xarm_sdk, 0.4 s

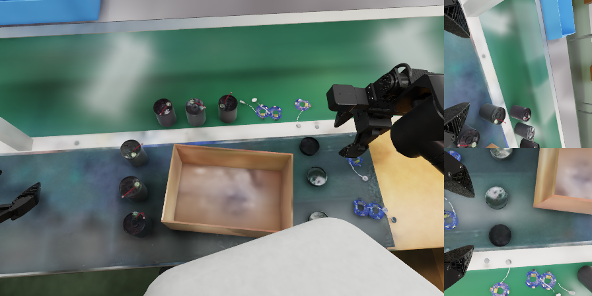R 442 -299 144, 2 17 -99, 100 -6 1, 72. L 371 463 218, 75 -26 -60, -35 -94 -2, 92. Camera 148 28 861, 38 -2 -93, -7 -100 0
right.set_servo_cartesian([441.9, -298.9, 143.9, 179.5, -9.6, 86.5])
right.set_gripper_position(666)
left.set_servo_cartesian([370.6, 462.7, 218.4, -177.9, -52.8, -22.0])
left.set_gripper_position(850)

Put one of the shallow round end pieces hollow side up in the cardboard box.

right.set_servo_cartesian([457.9, -285.6, 128.4, 179.6, -6.3, 91.2])
